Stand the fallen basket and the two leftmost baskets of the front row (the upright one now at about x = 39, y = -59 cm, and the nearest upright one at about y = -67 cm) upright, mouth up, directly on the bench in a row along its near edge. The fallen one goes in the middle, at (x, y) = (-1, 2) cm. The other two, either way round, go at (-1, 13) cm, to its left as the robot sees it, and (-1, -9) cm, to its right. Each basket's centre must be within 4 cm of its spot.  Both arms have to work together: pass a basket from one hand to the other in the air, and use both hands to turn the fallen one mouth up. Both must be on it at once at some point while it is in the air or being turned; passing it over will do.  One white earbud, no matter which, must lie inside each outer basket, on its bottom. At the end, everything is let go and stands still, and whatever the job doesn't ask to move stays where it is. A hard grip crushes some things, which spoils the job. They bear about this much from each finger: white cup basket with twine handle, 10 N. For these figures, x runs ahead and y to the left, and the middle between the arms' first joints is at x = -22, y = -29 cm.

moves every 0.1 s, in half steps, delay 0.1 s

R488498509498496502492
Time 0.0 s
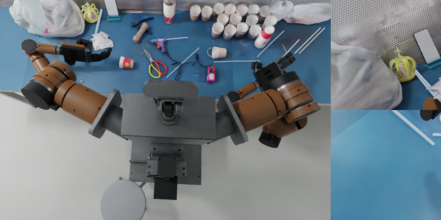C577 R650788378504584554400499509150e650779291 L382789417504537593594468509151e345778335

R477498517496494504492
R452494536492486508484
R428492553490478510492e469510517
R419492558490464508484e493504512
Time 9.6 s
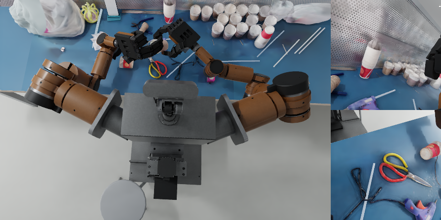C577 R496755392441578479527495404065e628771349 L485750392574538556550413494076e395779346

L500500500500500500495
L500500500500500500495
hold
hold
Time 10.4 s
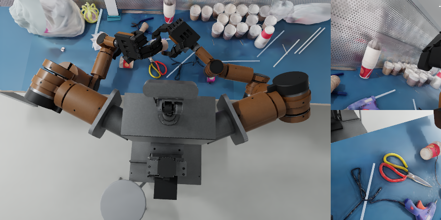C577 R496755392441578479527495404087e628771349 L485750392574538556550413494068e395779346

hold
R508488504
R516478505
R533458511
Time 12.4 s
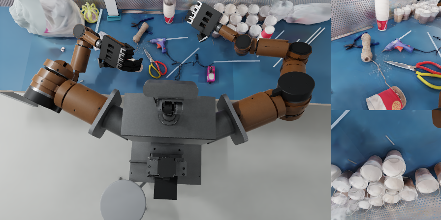C577 R552771435528589537534527410090e662734370 L451770374544585530590457490068e366776354

R534536504524504461500 L428540465490514537500
R530532503526504461500 L430542465490512537500
R528530501526504459500 L432544465490514535500e474486509
R528532497526504459500e468540495 L445550472493512528500e482492501
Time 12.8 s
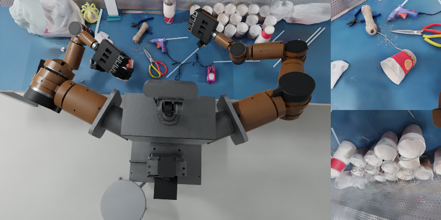C577 R560778437554566552541534415090e658734372 L436779366521596518597482482068e357772357

R528530497528504461500e469554487 L459554480495508522500
R528536495524504463500 L477558487497504512500
R528532497526504461500 L492558496
R524528497524504465500 L498544498
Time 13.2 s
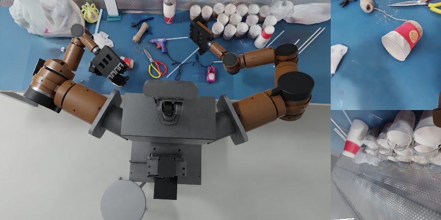C577 R567784437572533561549537421090e651741372 L429791363510598515597494478068e354772355

R520526497521504469500 L500532498
R514518499513502479500 L500524498e488496497
R508512500507500488500 L498516498e486494501
R504506500504500494500 L498508498
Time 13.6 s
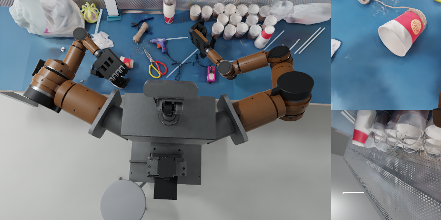C577 R571788437578510562555537425090e646744371 L429797363509598515597494478068e353773353

Re492492506
Re494490506
hold
hold
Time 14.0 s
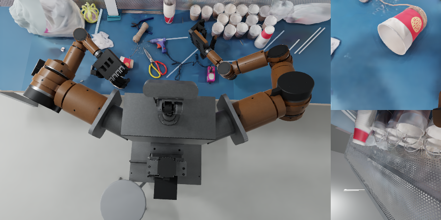C577 R571789437578508562556537426090e645744372 L428798363509598515597494478068e353772353

hold
L500500502500500500528
L500500502500500500528
L500500500500500500509
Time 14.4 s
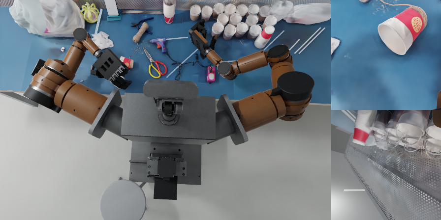C577 R571789437578508562556537426090e645744372 L428798363509599515597494478091e353772353

hold
L500486500
L500472500
L498444502
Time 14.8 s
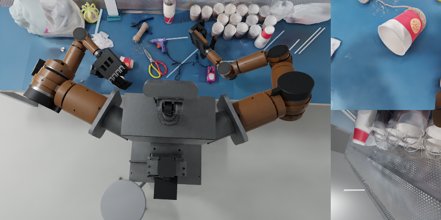C577 R571789437578508562556537426090e645744372 L428796363509599514597494478096e352772354

L496420502e489478531
L475426513502488500500e465478514
L451440520502478500500
L419464528500464500500
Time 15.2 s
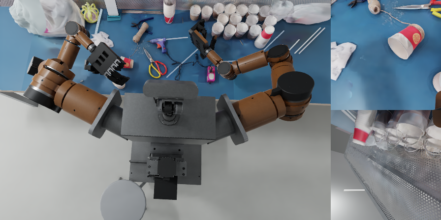C577 R571789437578508562556537426090e645744372 L424781364508599515599494484096e347768356

L394482537500454500500
L382490537500450502500
L380490538500448502500
L379492536500446500500
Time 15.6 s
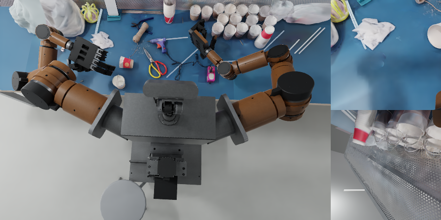C577 R571789437578508562556537426090e645744372 L402776372503599517598494518096e332767342

L379494534500446500500e481508425
L379502526500448500500
L381508519502448498500
L378516512500446498500
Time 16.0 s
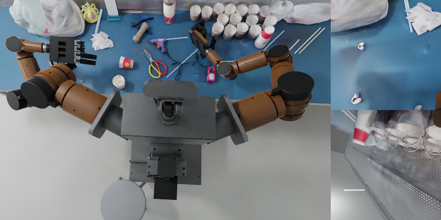C577 R571789437578508562556537426090e645744372 L376775379497598518583492555095e326766324

L374528498496448500500
L371540484494448498500
L377540486498448496500
L393534489500454496500
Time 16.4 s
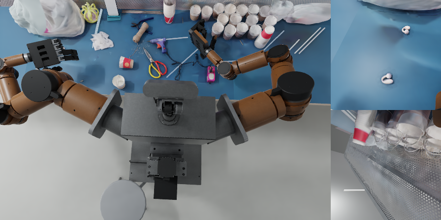C577 R571789437578508562556537426090e645744372 L350781380492598516555491583096e316752296

L407530488500460496500
L438522493500472498500
L462514496500484500500
L482506499500492500500
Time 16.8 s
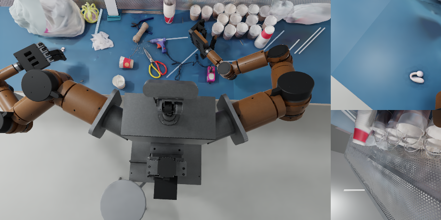C577 R571789437578508562556537426090e645744372 L333786378490599514532490594095e321753287

L496502500
hold
hold
R508512504 L496508498500500500492
R516524509 L494518496500498500492
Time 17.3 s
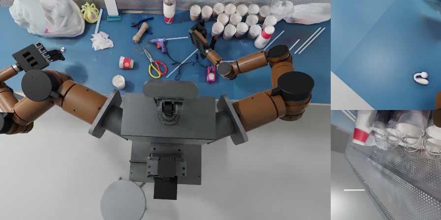C577 R571790437578508562556537426090e645744372 L331787378489599514530490595092e322754286

R533540519500502500500 L488538493500494498484
R545550528 L480556491500492498492
R548532532 L478560491500492500492
R546512534 L479560489500492500487
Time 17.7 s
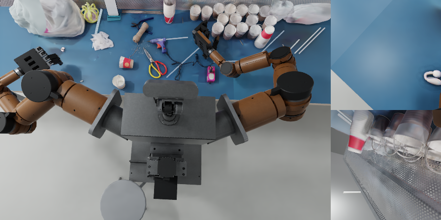C577 R578798442578509562555537425090e649745370 L328797376489598513526490596071e325757286

R537504528 L486542493500494498500
R531502523 L492526496
R517502511 L496512498
R504500504e504508494
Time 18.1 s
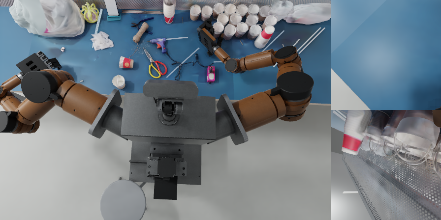C577 R585799447578509562555537425091e654743370 L325805375489599513523490597065e327759287

hold
hold
hold
hold
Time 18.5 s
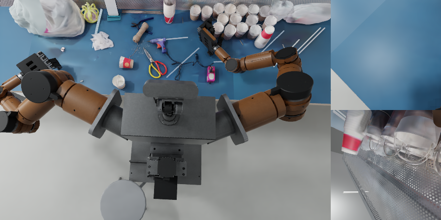C577 R585799447578509562555537425091e655744369 L325805375489599513523490597064e327759287

R500500500500500500495 L498506504500498500495
R500500500500500500495 L496512506500498500495
R500500500500500500495 L494518508500500500495
R500500500500500500495 L492522510500500500495
R500500500500500500495 L494520510500498500495
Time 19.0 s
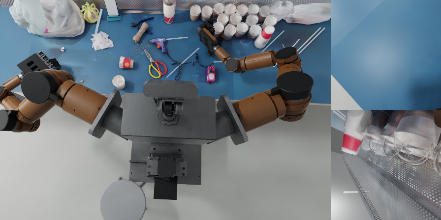C577 R585799447578509562555537425080e655744369 L324808376489599513522490597054e326760289

R500500500500500500495 L496516508500498500495
R500500500500500500495 L496512504500500500495
R500500500500500500495e502510492 L498510502500500500495
R500500500500500500495e504510492 L500508502500500500495
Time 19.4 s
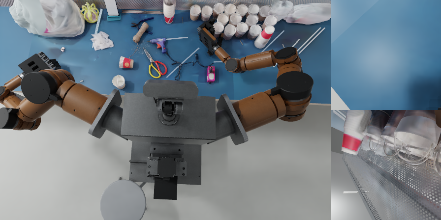C577 R585799447578509562555537425071e655744369 L323811378489598513521489597045e326761291

R502500498500502500495 L500506500500500500495
R500500500 L500504500500500500495
L500504500500500500495e506510508
R494490494 L500504500500500500495e506510508
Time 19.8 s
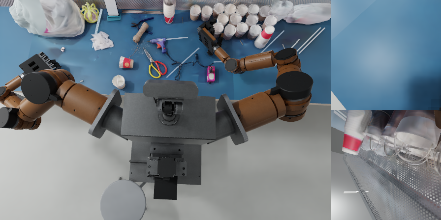C577 R585799447579509561555537425065e655745368 L323812378489598513521490597036e327762292

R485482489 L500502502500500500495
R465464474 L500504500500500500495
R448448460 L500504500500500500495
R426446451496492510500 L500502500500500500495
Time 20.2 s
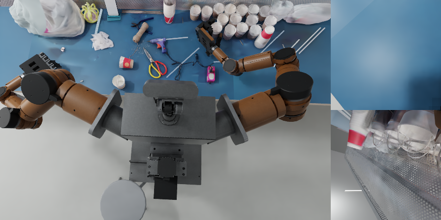C577 R580793443579508561555537425065e652745369 L323813378489599513521490597027e327763293

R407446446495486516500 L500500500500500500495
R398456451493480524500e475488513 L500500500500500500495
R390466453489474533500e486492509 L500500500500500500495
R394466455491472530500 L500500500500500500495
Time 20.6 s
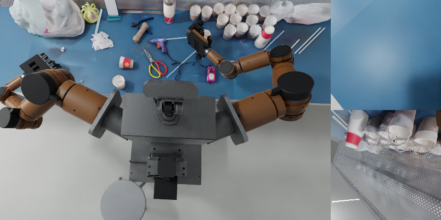C577 R560783432568523570558542430064e647744371 L323813378489598513521490597018e327763293

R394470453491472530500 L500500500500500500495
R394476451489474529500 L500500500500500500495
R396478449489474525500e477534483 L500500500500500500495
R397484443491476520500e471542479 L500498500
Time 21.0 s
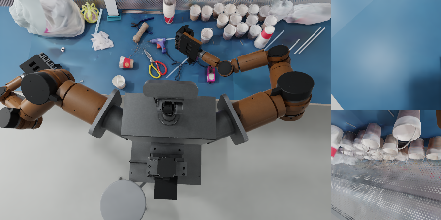C577 R536777421544542579561550439064e643745372 L323813378489598513521490597004e327763293

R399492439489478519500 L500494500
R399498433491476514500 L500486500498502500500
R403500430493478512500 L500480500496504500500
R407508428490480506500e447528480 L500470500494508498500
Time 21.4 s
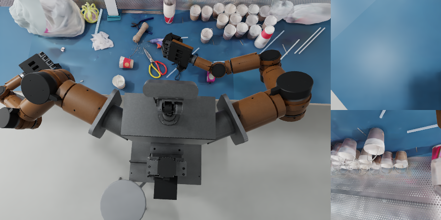C577 R514776407523553582565554447065e635751369 L323811378489599512522491597002e326762293

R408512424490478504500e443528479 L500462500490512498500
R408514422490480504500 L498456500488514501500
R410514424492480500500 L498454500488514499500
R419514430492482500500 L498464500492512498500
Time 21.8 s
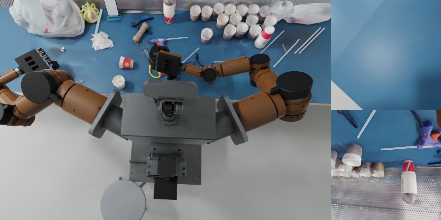C577 R494779390508559580572552454065e623755365 L323802378491600505531498595002e320757296

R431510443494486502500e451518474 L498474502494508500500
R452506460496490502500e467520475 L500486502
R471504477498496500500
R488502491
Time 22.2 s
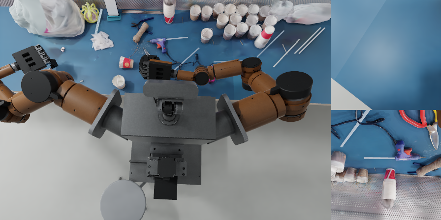C577 R481781379500562578576551459065e614757362 L323798378492600501535502594002e316753299

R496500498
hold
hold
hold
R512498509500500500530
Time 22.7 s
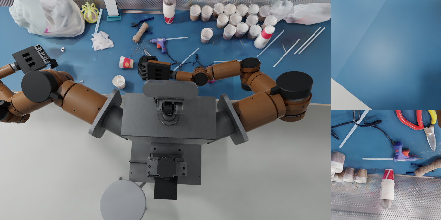C577 R480782378500562578576551460065e613757362 L323798378492600501535502594002e316753299

R523496517500500498530
R550494534502502494509
R572492549504504492500
R591490562504504490500e581482524
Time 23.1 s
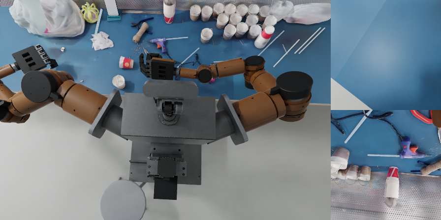C577 R488781383502561579577549460094e620755365 L323798378492600501535502594002e316753299

R601488567503504488500e593474526
R607488571503506488500
R607488571505506488500
R607492571507508486500
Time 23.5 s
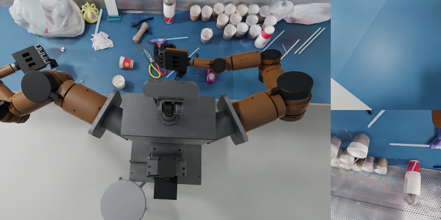C577 R510778397510558581580543459094e638748370 L323798378492600501535502594002e316753299

R609496571509512486500
R609502567513518483500
R611508563517524481500
R602520551521530481500e526494493
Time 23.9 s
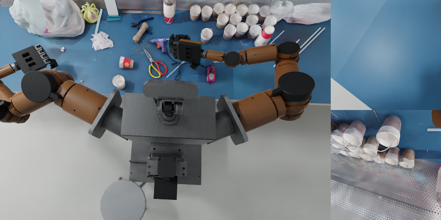C577 R533778412526549583580537453093e653738373 L323798378492600501535502594002e316753299

R592530540525536481500e499528488
R573536523521534483500
R559530517519528485500
R539522510514520489500
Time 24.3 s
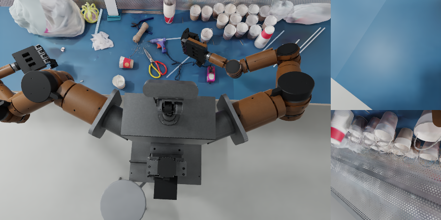C577 R552783421553528580572536440094e653740372 L323798378492600501535502594002e316753299

R522514505508512494500
R508506502504504498500
hold
hold
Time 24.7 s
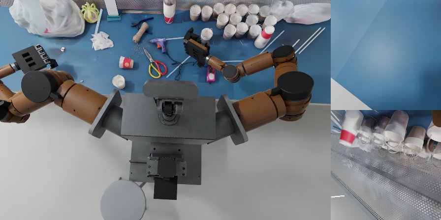C577 R556786422559521578569537437094e651743371 L323798378492600501535502594002e316753299

hold
R506512508
R513524515
R525542531500502498500
R536556544
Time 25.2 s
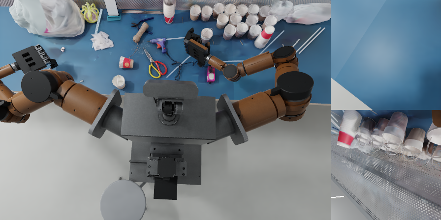C577 R558790424559522577568537437094e652743370 L323798378492600501535502594002e316753299

R538540546
R538520544
R530510537
R523506529
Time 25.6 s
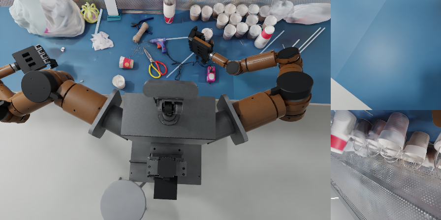C577 R565797433560522577568536437094e657743368 L323798378492600501535502594002e316753299

R513502515e511510487
R504498506e508512490
hold
hold
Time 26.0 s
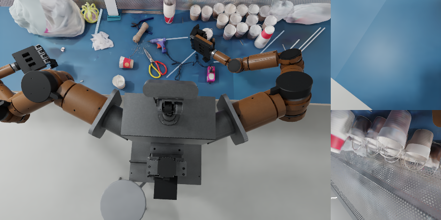C577 R568798436560521577568536437094e659744367 L323798378492600501535502594002e316753299

hold
R500500500500500498495
R500500500500500498495
R500500498500500500495
R500500498500500500495
